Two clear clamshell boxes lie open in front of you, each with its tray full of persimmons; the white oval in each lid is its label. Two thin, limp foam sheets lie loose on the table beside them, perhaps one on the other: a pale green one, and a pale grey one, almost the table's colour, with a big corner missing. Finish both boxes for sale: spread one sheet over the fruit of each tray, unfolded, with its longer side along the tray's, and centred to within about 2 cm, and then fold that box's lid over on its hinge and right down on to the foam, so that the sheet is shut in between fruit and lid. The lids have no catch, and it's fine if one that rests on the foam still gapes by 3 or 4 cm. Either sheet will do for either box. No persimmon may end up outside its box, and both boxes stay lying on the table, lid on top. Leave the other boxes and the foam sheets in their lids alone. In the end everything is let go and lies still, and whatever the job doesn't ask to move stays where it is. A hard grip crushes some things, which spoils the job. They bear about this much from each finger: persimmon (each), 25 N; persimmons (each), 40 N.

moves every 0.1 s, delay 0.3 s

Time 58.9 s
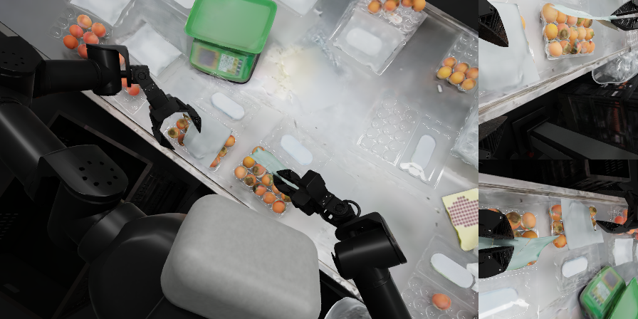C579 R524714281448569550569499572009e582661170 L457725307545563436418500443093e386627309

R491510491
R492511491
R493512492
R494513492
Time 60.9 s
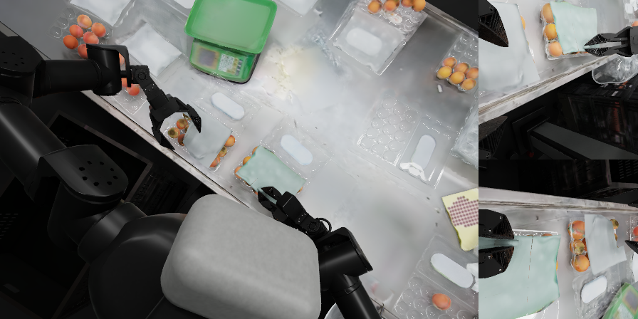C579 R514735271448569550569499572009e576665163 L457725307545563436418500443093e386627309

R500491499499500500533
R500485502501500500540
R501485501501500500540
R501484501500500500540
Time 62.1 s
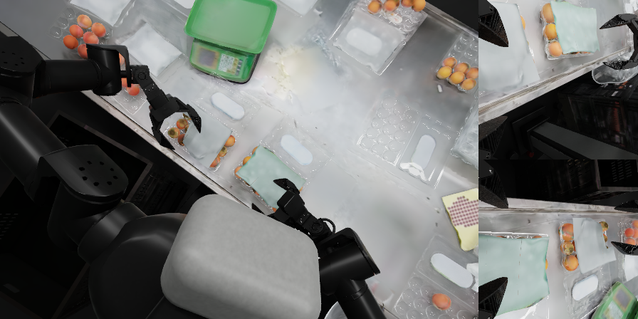C579 R513726271448569550569500572093e578663163 L457725307545563436418500443093e386627309

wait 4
R505500501499501501500 L501500506498497501500
R510500503497502502500 L503501512497494502500
R515501505497503502500 L502502516497492503500
R515500506497504502500 L503501515496492503500
R509500504498502502500 L501502510498495502500
R508500504499502502500 L502502511498495502500
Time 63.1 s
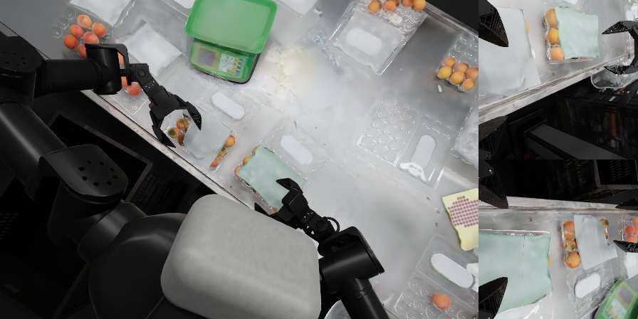C579 R516726271448570549571503571093e578663163 L457725310547562437421497438093e386628309

R510500504498503502500 L502501514497493502500
R513500505497503502500 L503501516497492503500
R513501505497503503500 L502502516497492503500
R510500504498502502500 L502501511498495501500
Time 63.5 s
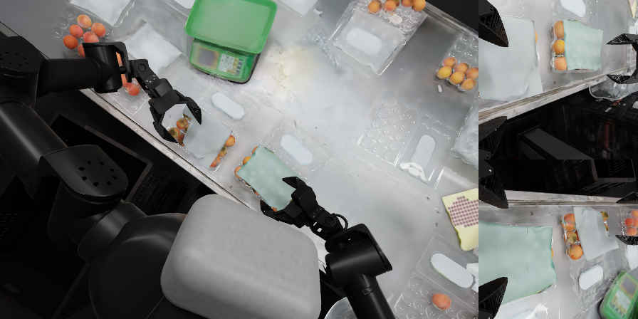C579 R521726273448570549573508568093e579663163 L458725314551560439428491432093e387628310

R509500503498502502500 L501501511498495502500
R510500504498502502500 L503501514497493503500
R514501505497503502500 L503501516497492503500
R513500505497503503500 L503501516497492502500
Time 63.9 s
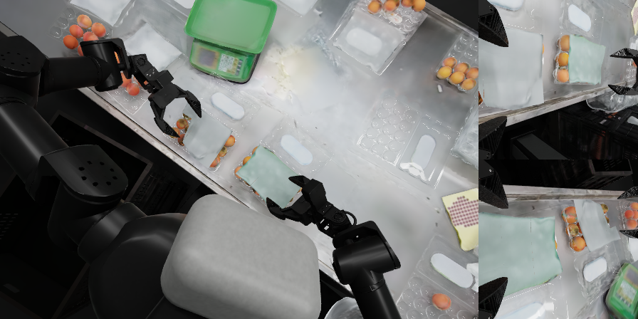C579 R525726274447570548575513565093e579662164 L459725319555559441435486425093e387629310

R509500504498502502500 L502501511498495501500
R509501504498502501500 L502501511498495502500
R510500504498503502500 L503501514497493503500
R513500505497503503500 L503500516497492503500
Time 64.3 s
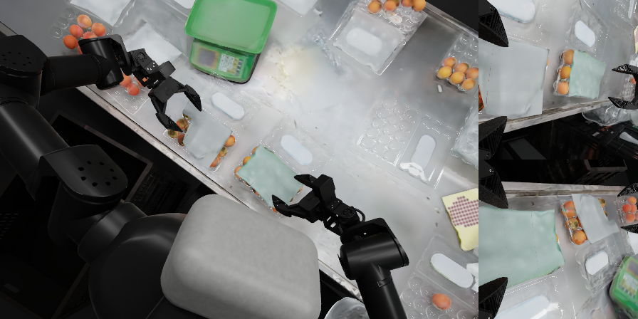C579 R530726276446570547577518562093e580662166 L461725324559559444443480420093e388629310

R514501505497503503500 L503500516496492502500
R510500505 L502501511498495501500
R508500503498502502500 L501502511498495502500
R509500504497502503500 L502501514497493503500
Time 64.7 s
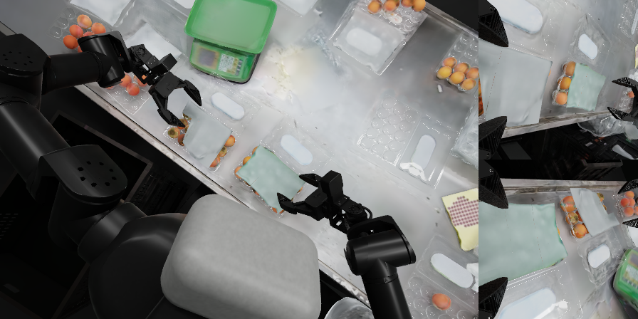C579 R534726277445570546578523558093e580662167 L462725329562558447453474416093e388630311

R514500506497503502500 L503500516497492503500
R514500505497503502500 L504500516497492502500
R508500503498502502500 L502500511498495501500
R509500504498502502500 L502501511498495502500
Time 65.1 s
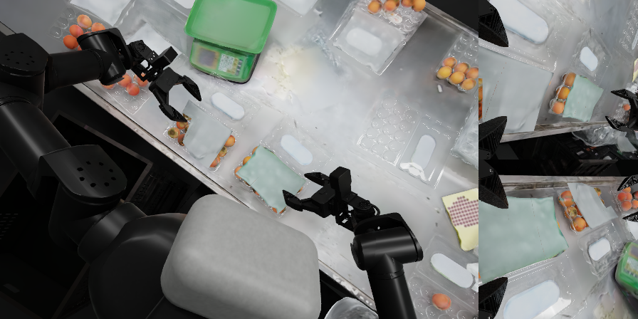C579 R538726278445570546579527555093e581662169 L462725334565558450461469413093e389630311

R510500504498503503500 L503501515497493502500
R514500505498503502500 L504500517497492502500
R513501505497503502500 L503501516497492503500
R508500504498502502500 L502500511498495502500
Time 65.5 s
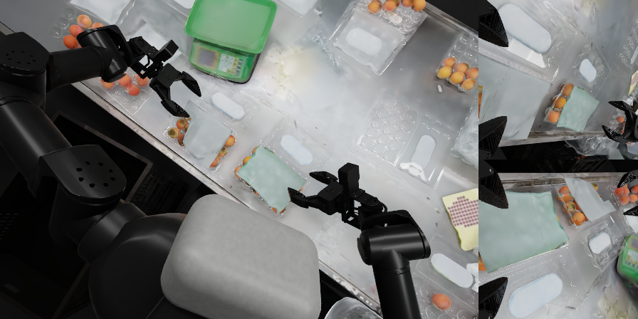C579 R542726280444570545580531551093e581662171 L463726339567558454470464412093e390631312

R508500504498502502500 L502500512498494501500
R511500504497503502500 L503500515497492502500
R513500505497503503500 L503501516497492503500
R513499505497503503500 L504500517497492502500
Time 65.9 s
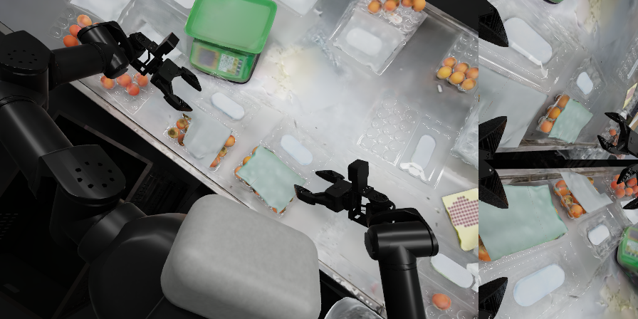C579 R547726281444570545581535547093e582662173 L464726344570558458480460411093e391631312

R509500504498502502500 L502500511498495501500
R508500504499502502500 L502500511498495502500
R510501504498502502500 L503501515497493503500
R513501505497503502500 L504500518497492502500
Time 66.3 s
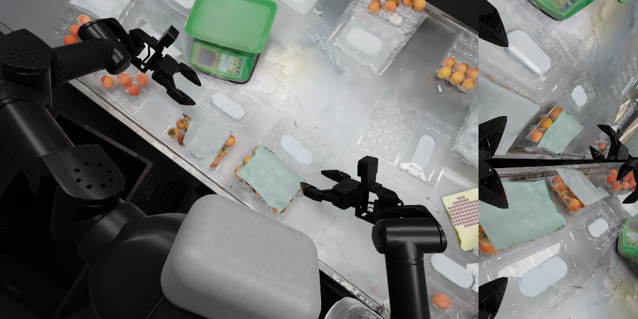C579 R552726283443570544581540542093e583662176 L466726349572558462490455411093e392632313

R513500506497503503500 L503500517497491502500
R507500503498502502500 L502501511498494502500
R507502503498502502500 L502501511498495502500
R509504504497503503500 L503503514497493502500
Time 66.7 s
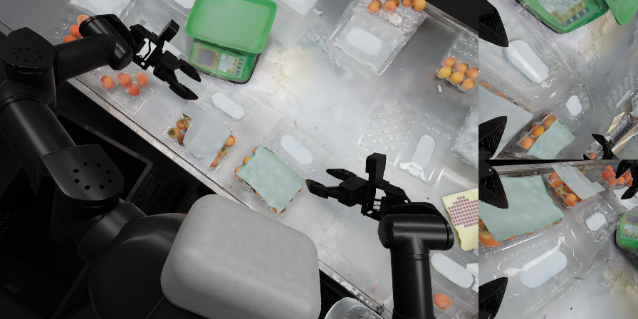C579 R556726284443569544582543538093e583661178 L466726353573559466499451413093e393632314

R512505505496503503500 L504503516497491502500
R510505504497503503500 L503503515497492503500
R508508504497503502500 L503505513496492503500
R505510503496503503500 L504507512496491502500
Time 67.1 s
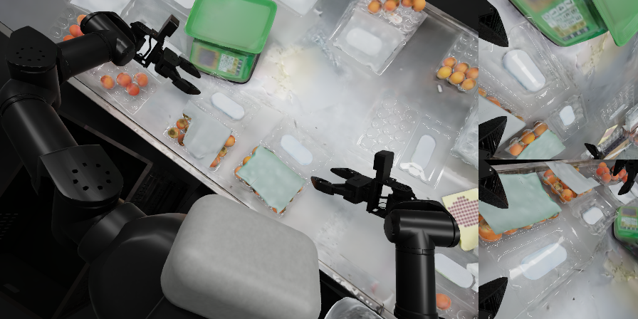C579 R560727286442569543581548533093e583661182 L467727359575560471511447416093e395633315

R503510503497503503500 L503509509497491502500
R504509502497502502500 L502509508497492503500
R502506501 L500506504498496502500
R500506501498502501500 L501506502498496501500
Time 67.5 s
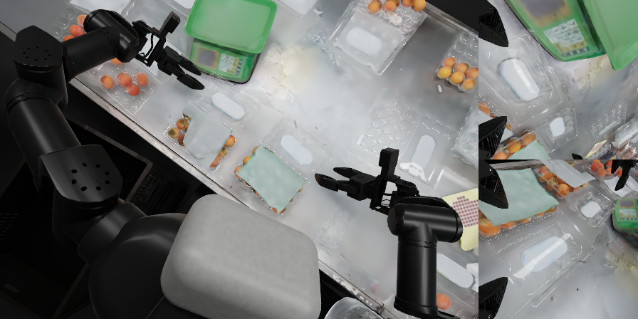C579 R563730287441568543580553527093e583661186 L469729363575562477523443421093e398634316

R498508500498502502500 L501507503497494502500
R498508500498502503500 L500509501497494502500
R499508500498502502500 L500508501498495502500
R498507500498502502500 L500508499498495502500
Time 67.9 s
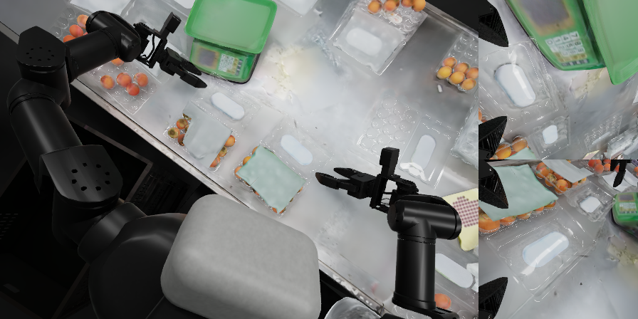C579 R564732288441568542580555524093e583662188 L470731365576563481529442424093e398635316

R498506500498501502500 L502506499498496501500
R499506500 L501505497498498501500
R499505500498501501500 L501505499498497501500
R498505500 L502506499498497501500
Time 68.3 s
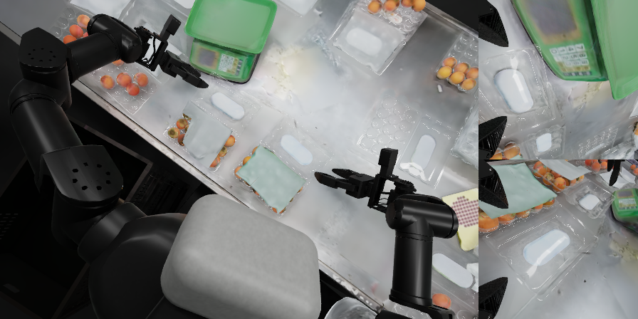C579 R564735288440568542579558520093e582663190 L469734366575565485538440430093e399636316

R499505501499502501500 L501506498498497501500
R499506500499502501500 L501506499498496501500
R499506500498501502500 L500506499498496501500
R499506500 L500505498498497501500
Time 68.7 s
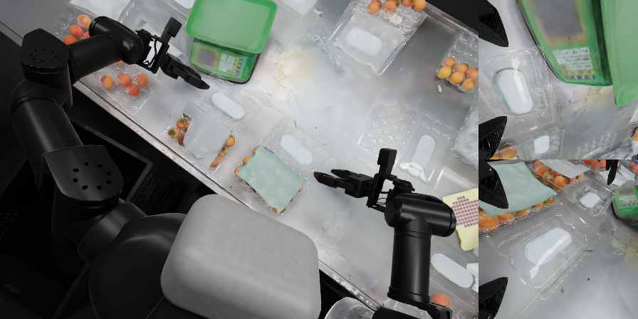C579 R564736288439568542578560517093e581663191 L470736365575565487541439433093e399636316

R499505500498501501500 L501505498498497501500
R498505500 L502505498498497501500
R498505500499501501500 L502506498498497501500
R499505500499502501500 L502505498498498501500
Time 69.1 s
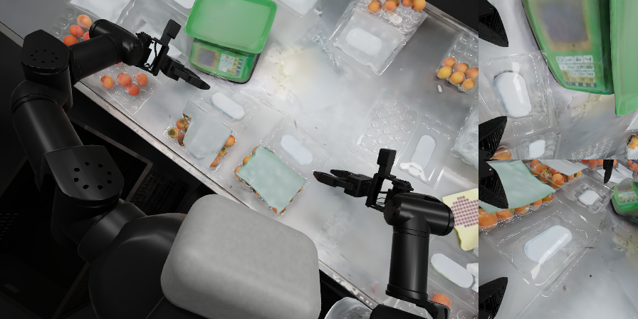C579 R564738289439567542577562515093e580663192 L470738366574566489546438437093e399637316

R499503500 L502503498
hold
hold
hold
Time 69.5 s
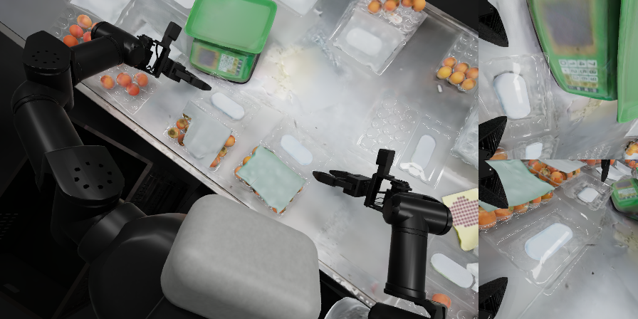C579 R564740289439567542577562512093e580664193 L470740365574567490549437440093e399637316

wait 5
R498505502 L502505497
R495509504 L505509493
R493511505 L507511491
R495509503500499500500 L505508492
R493506504 L509504490
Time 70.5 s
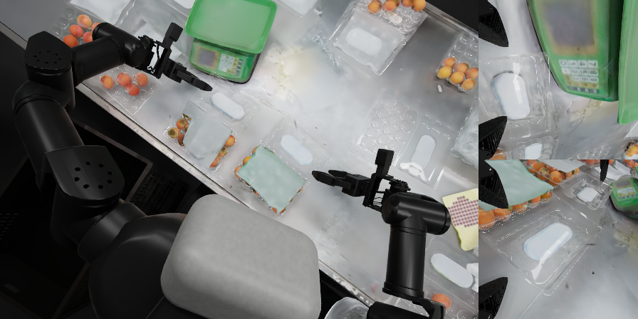C579 R563740289439567542577563512093e579664193 L471740365574567490549437440093e400638316

R491503507 L512503489
R494501506 L510501491
R499496501501498499500 L504496495502502499500
R501492499503496498500 L502491496504504499500
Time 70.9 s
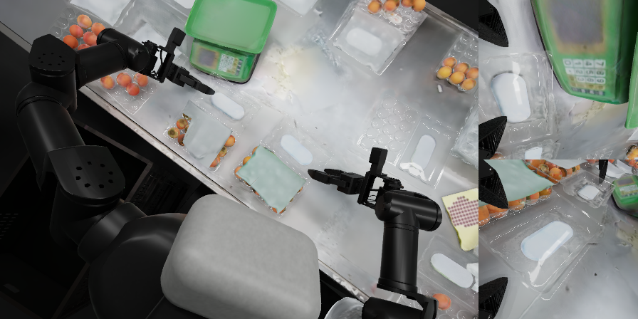C579 R560744291438567542577563512093e578666196 L473744363573567491550437440093e400639316

R501488498504495497500 L501487494505505499500
R500486497505494496500 L500485494506506499500
R499485496505494496500 L499484494506507499500
R499490497504496497500 L500488495504505499500
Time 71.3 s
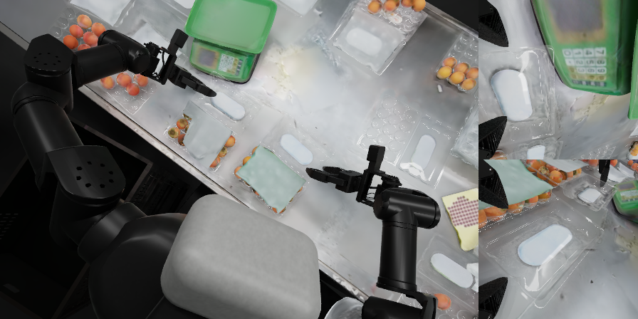C579 R559742292438567542577561516093e578666195 L474742361573567491548440436093e398638315

R498491496504496497500 L500488494504504498500
R497490494504495497500 L499487492505505498500
R496488493505494497500 L497487491505506499500
R496491494504495498500 L498490492504505500500
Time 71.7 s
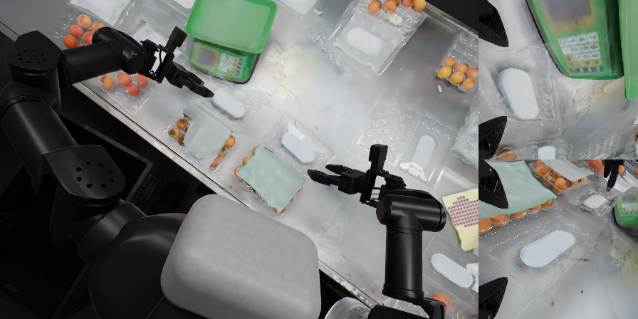C579 R559737291439567542579556525093e580664191 L473737360573567491543444429093e394634314

R496492494503495498500 L498490491504505499500
R495491493504495497500 L497489489505506499500
R494489492505495496500 L495489488505506499500
R495492492504495497500 L496491489504505499500
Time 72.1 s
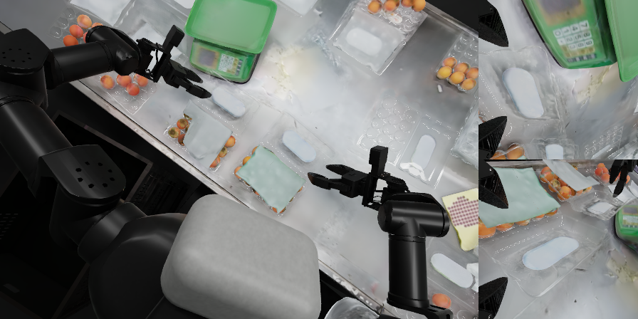C579 R558732289438567542579551534093e582663187 L472732359574567492538449422093e390629312

R495492492504495498500 L495493488504505499500
R494492491504495497500 L494492486504505499500
R493493490504495497500 L494492485504505499500
R493494491504496497500 L495493486504505500500
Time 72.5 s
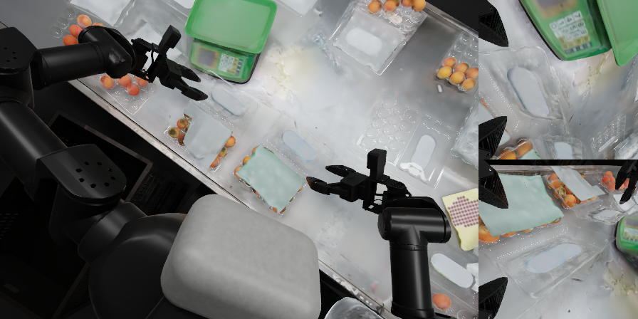C579 R556728286438567542578546542093e583661182 L470728356574567492532455416093e386625310

R493495491504495497500 L494494486504506500500
R492494490504495498500 L493494485504506499500
R492494489504495498500 L493495484504505499500
R492495489504495497500 L493496484504505499500
